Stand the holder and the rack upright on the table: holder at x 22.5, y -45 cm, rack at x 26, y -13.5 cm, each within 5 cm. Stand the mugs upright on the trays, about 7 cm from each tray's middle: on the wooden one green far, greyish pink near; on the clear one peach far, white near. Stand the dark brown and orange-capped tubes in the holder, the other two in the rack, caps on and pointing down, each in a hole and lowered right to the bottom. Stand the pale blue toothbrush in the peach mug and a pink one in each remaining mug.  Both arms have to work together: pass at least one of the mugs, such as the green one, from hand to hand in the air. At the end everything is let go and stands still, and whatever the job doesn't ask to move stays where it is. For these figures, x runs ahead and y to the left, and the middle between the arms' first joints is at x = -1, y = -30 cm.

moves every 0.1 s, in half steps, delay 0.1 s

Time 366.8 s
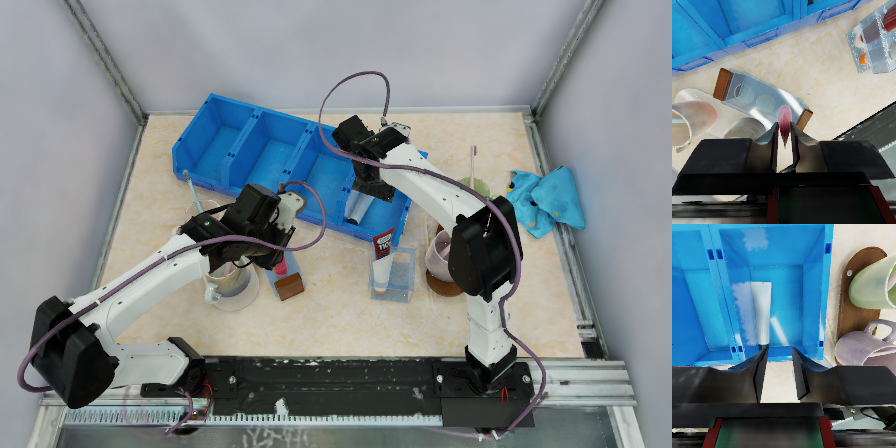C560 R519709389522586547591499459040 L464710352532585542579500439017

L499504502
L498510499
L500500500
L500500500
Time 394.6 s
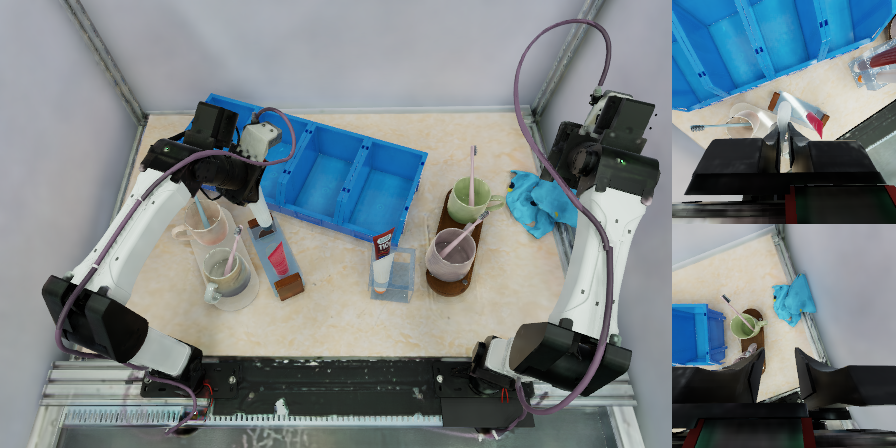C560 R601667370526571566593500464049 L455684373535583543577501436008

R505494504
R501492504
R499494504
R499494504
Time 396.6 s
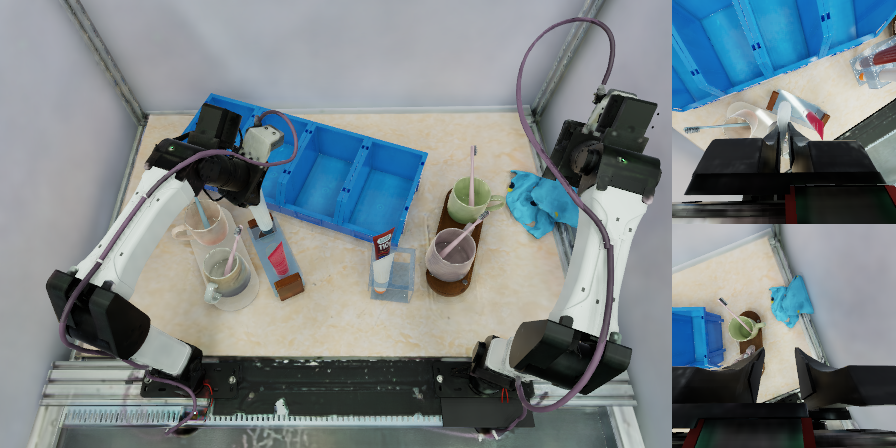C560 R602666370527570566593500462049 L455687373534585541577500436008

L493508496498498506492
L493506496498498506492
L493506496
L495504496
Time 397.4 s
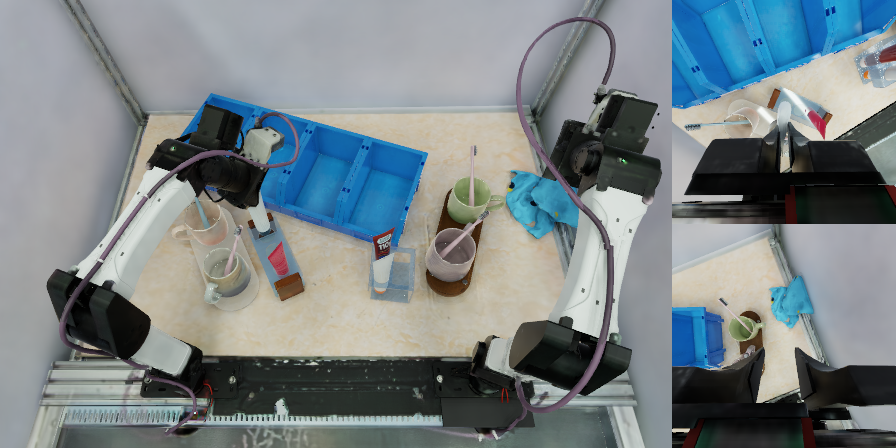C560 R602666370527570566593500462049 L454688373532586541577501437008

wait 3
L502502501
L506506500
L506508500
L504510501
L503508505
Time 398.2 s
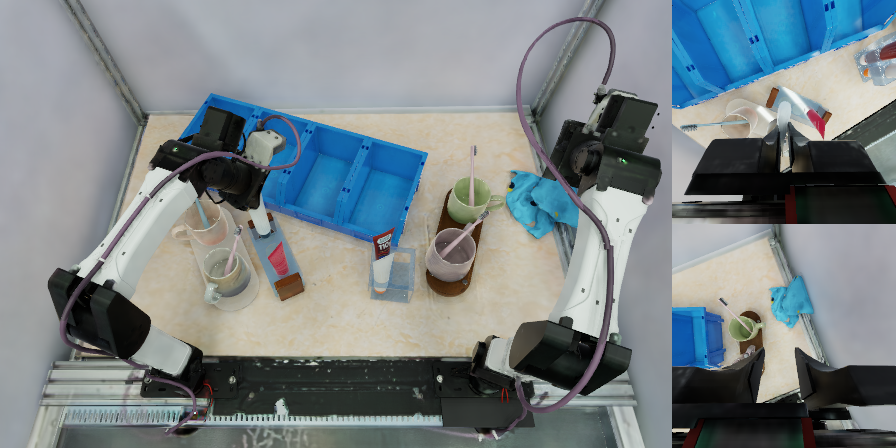C560 R602666370527570566593500462049 L454689372531587539577501436008

L502506509
L501504511
L503504511507498498492
L503502511507498498492
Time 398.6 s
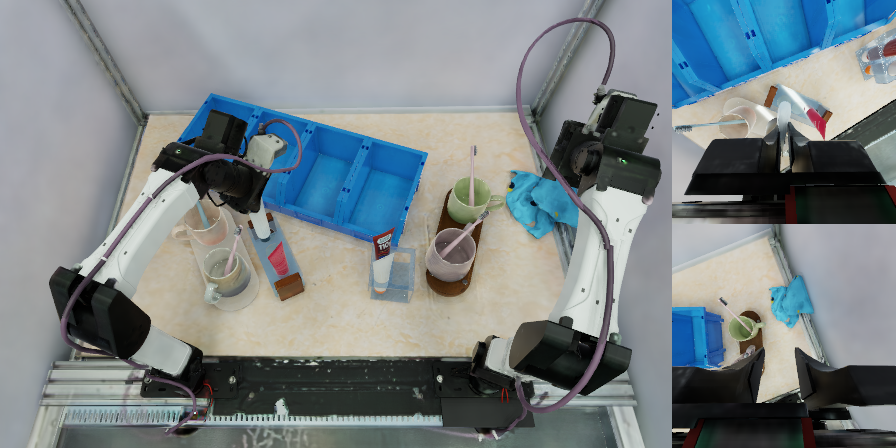C560 R602666370527570566593500462049 L454691371531587538577500436008

L503502511507498498492
L500500500500500500492
L500500500
hold
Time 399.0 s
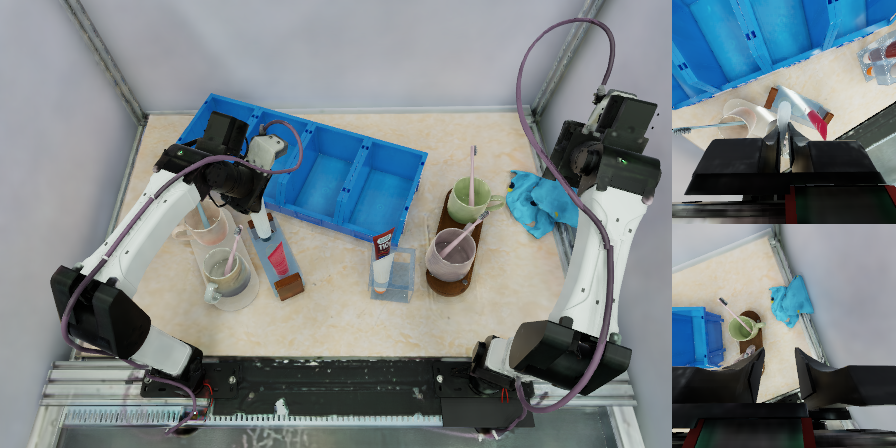C560 R602666370527570566593500462049 L454692372531587538577501436008

hold
L501496498
L501496498
L501496498
L501486498
L500476500
L500476500
L500480500
L500488500
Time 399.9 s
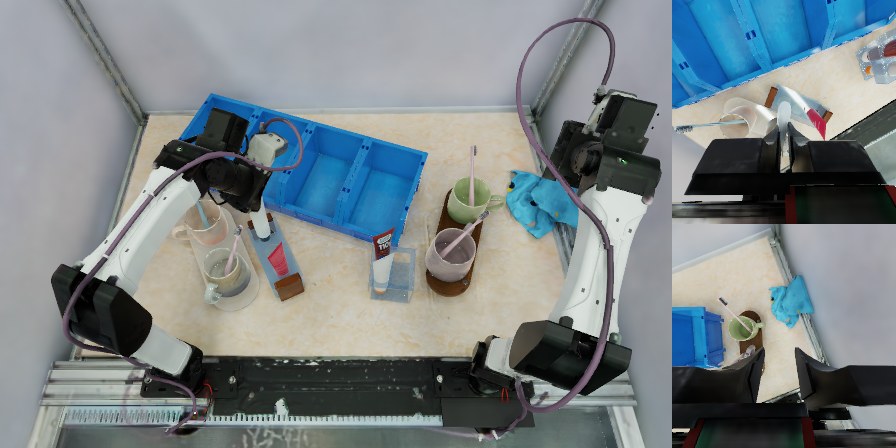C560 R602666370527570566593500462049 L454691372530588537577500436008

L501490502
L502490507
L504490507505500497492
L503492505
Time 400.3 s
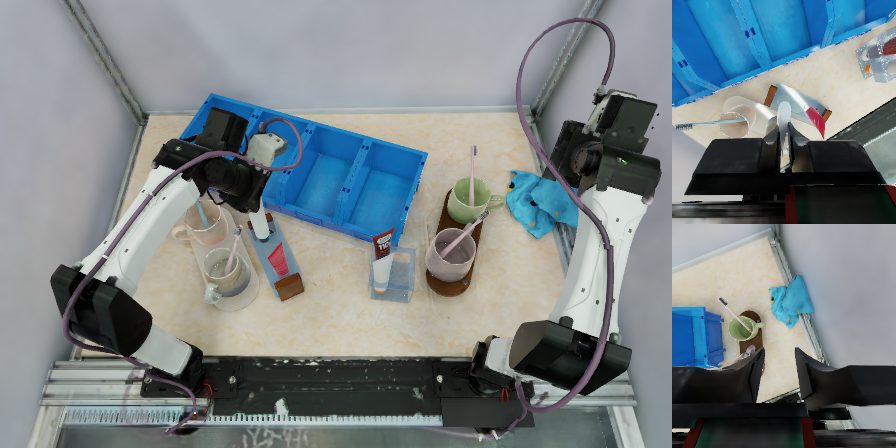C560 R602666370527570566593500462049 L454690371530588536577500436008

L503494505
L503496505
L503496505
L501496504
L503496505
L501496502
L501496502
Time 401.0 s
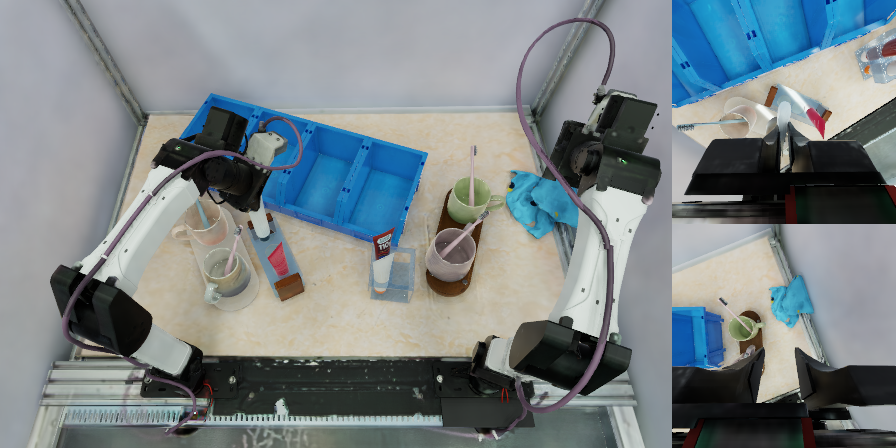C560 R602666370527570566593500462049 L454690372530588537577500436008

hold
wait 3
L501492502
L502486507
L503486505
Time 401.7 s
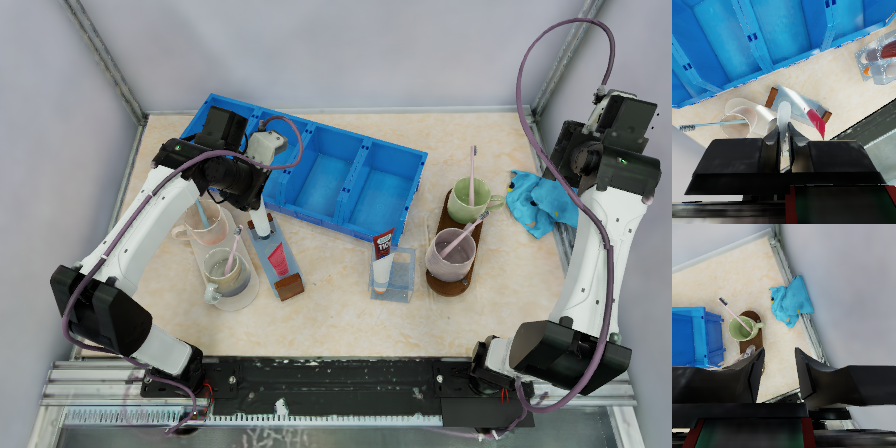C560 R602666370527570566593500462049 L455689372531587538577501436008

hold
L498512493493500504492
L496518491491500504492
L496518491491500504492
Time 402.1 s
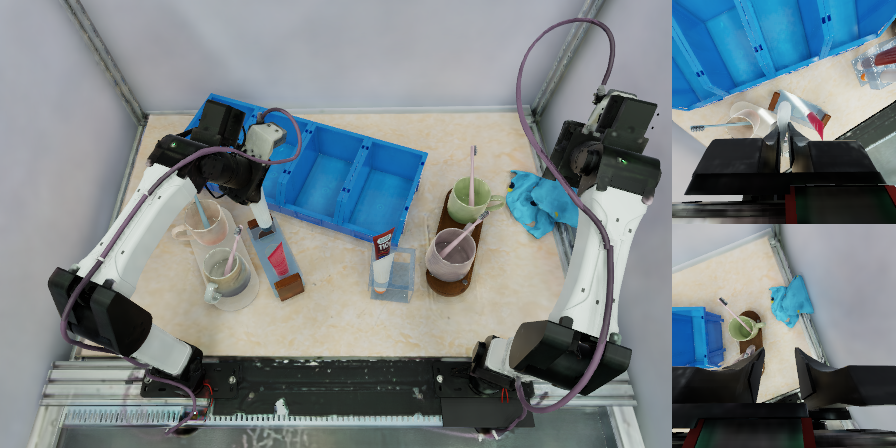C560 R602666370527570566593500462049 L455686374532585541577502436008

L496518493491500504492
L498514493493500502492
L499508496
hold
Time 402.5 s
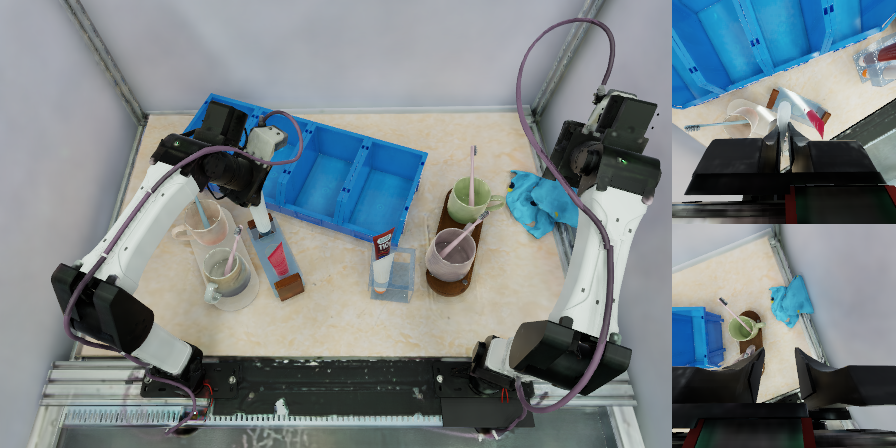C560 R602666370527570566593500462049 L455688373531587538577501436008

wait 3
L500504500
L502508501
L502510501
L502514501
L502516501
L502518501
L501516502
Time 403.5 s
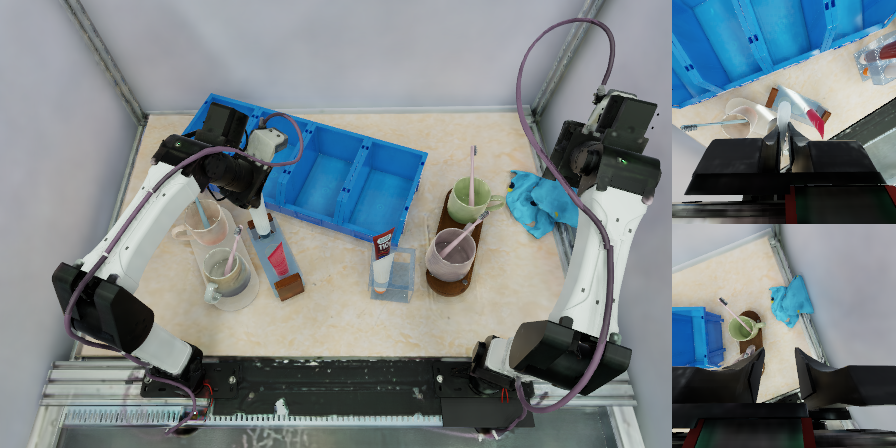C560 R602666370527570566593500462049 L455689372530588537577500436008

L503514505
L503514505
L503512505
L503512505
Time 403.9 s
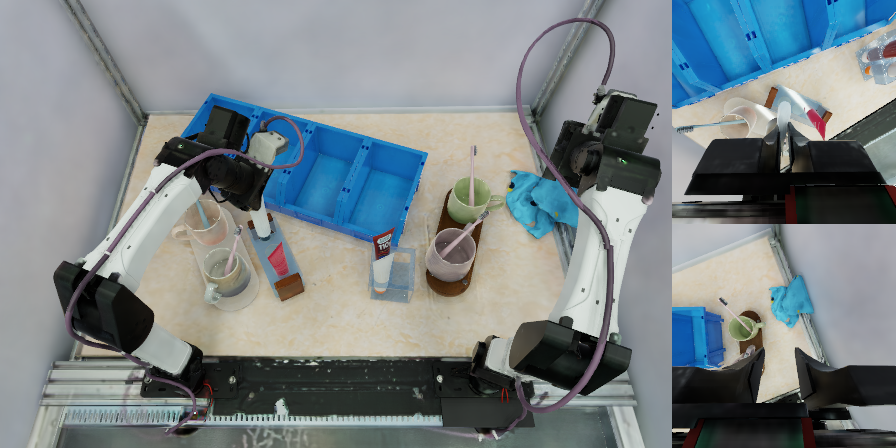C560 R602666370527570566593500462049 L455691372530588536577500436008

L503512505
L503512505
L501516502
L501514502
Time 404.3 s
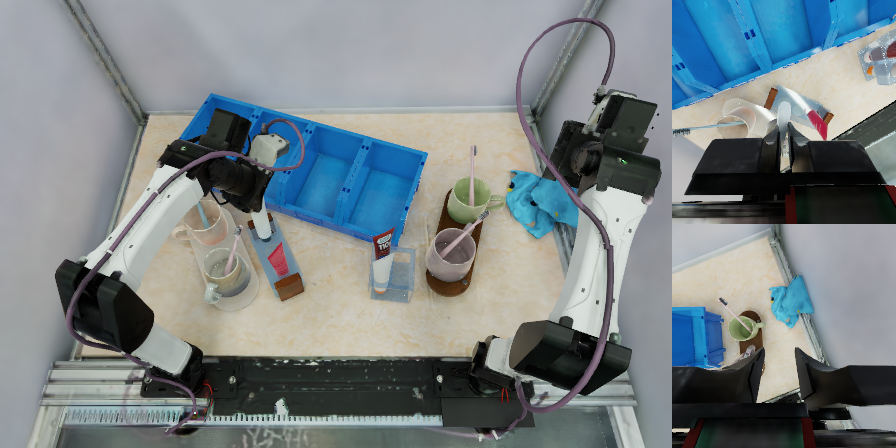C560 R602666370527570566593500462049 L455693373530588536577500436008

L501514502505500497492
L501512502507500498492
L499514502507500498492
L501508502507500498492
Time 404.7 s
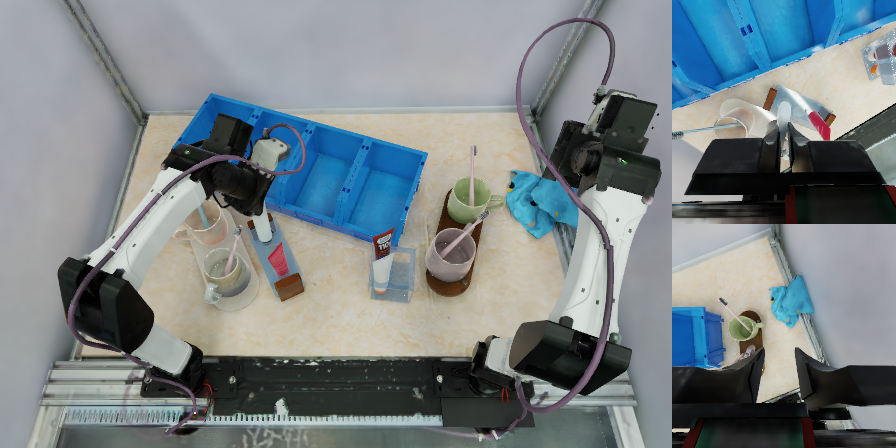C560 R602666370527570566593500462049 L455697372530589535577500436008

L499504502507500496492
L500504500507500496492
L498508499507500496492
L500508500507500496492
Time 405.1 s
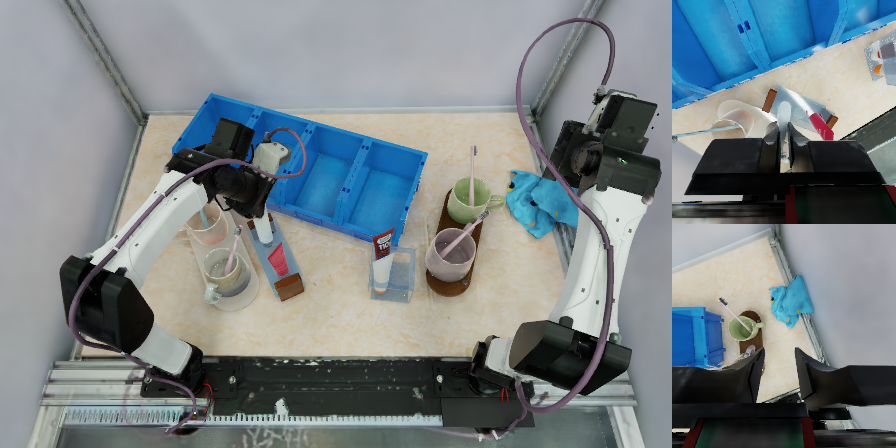C560 R602666370527570566593500462049 L455699373530589535577499436008

L500508500507500496492
L500504500507502496492
L500504500507502496492
L501504498507502496492
